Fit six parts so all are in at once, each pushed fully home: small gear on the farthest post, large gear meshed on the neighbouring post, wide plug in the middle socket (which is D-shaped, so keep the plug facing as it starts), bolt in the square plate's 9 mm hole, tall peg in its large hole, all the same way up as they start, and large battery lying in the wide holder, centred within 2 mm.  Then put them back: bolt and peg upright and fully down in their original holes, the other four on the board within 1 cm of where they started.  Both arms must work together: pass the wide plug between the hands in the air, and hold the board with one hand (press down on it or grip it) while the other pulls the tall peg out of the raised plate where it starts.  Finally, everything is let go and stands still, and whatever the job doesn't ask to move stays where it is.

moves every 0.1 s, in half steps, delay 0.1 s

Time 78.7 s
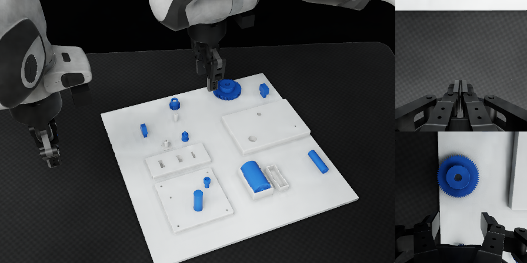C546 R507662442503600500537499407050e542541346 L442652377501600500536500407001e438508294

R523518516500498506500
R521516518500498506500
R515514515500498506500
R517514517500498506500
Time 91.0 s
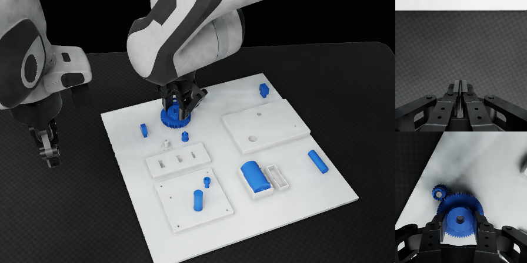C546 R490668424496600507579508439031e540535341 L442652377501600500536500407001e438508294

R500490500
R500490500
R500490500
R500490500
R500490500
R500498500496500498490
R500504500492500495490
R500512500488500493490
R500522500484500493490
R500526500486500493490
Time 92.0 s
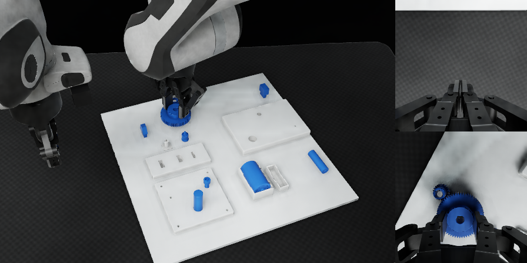C546 R490666424498600505579505439031e540535341 L442652377501600500536500407001e438508294

R500532500490500497490
R500534498492502499490
R500532498494502500490
R500530498
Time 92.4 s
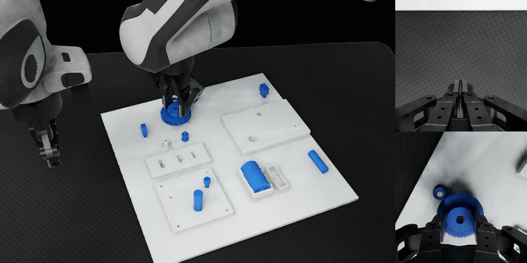C546 R490666424500600502579501439031e540536342 L442652377501600500536500407001e438508294

R500530498
R500526498496500500514
R500520498496500500514
R500510498498500500514
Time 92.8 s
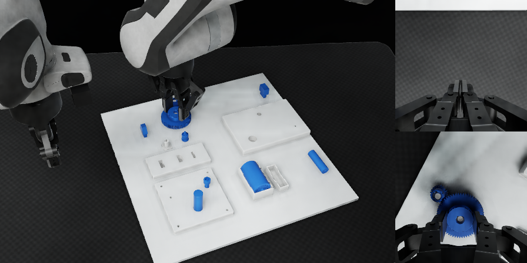C546 R490669424501600501579500439033e539537343 L442652377501600500536500407001e438508294

R500500498498500500510
R500494496
R500494494
R500494494
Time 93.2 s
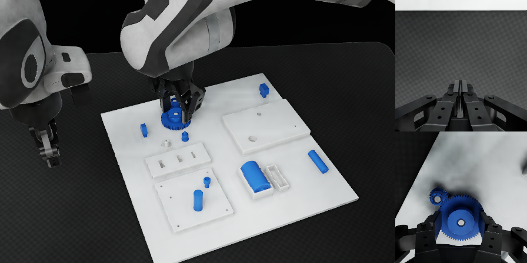C546 R490670425501600500579500439045e539539344 L442652377501600500536500407001e438508294

R500496494
R500496494
R500496494
R500496496
R500476496
R500458496
R500442496
R500430494
R528448504500506502493
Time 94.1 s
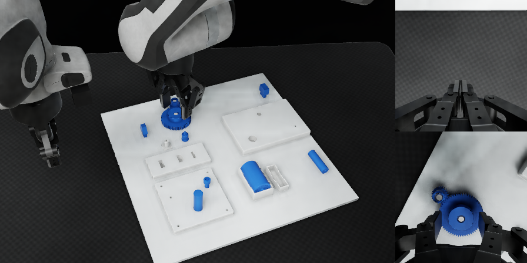C546 R490666425501600500579499438045e539537343 L442652377501600500536500407001e438508294

R555470514500514502493
R580492524500522502493
R598504529500526502500
R602508530500528502500
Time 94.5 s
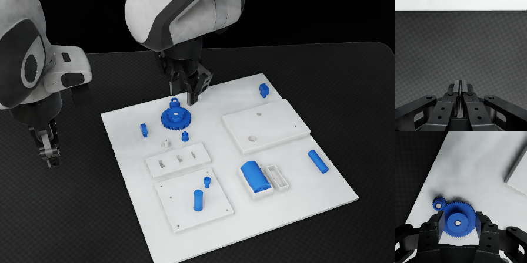C546 R496661428501600500575499434038e542534341 L442652377501600500536500407001e438508294

R598508531500530502500
R592506531500530502500
R588506531502532502500
R584508532502532502500
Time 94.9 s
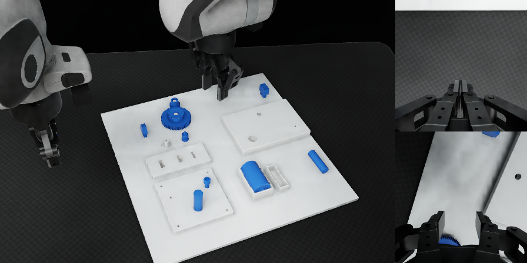C546 R512662433501600499565498424038e546534342 L442652377501600500536500407001e438508294

R582508534502530502500
R574508536502528502500
R567508537502526502500
R542510529502520502500
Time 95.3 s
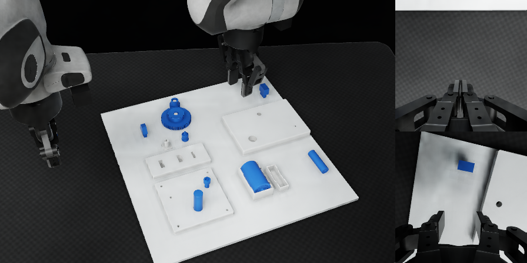C546 R524662437502600499555498416038e550534343 L442652377501600500536500407001e438508294

R534512527502518502500
R528514524502516502500
R522516522502514502500
R524516524500512502500
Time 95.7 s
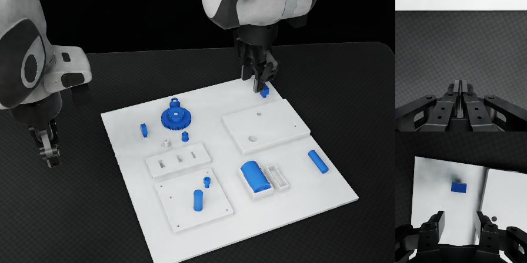C546 R530661439501600500548499413038e551534344 L442652377501600500536500407001e438508294

R524516524500512502500
R520516524500510502500
R520516522500510502500
R519516519500510502500
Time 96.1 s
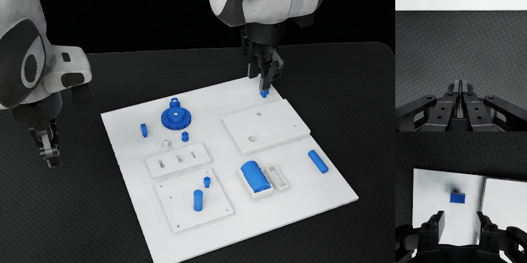C546 R533661441501600500545499411038e552535344 L442652377501600500536500407001e438508294

R517516517500510502500
R517516517500510502500
R519516517500510502500
R513516517500508502500
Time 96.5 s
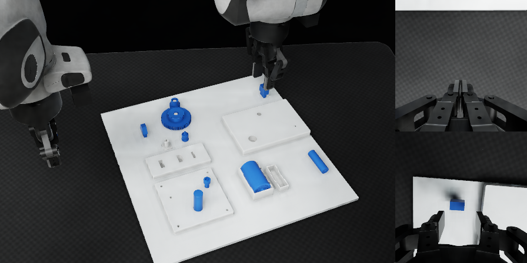C546 R536662442501600500543499410038e553536345 L442652377501600500536500407001e438508294

R509514515500508502500
R505514512500506502500
R503514510
R503514510
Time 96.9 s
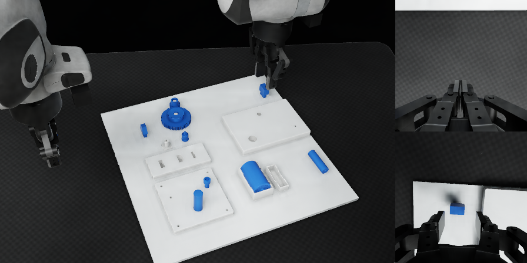C546 R537662443501600500542500409038e553536345 L442652377501600500536500407001e438508294

R503514510
R503512510
R501510508
R498506506
R496500502
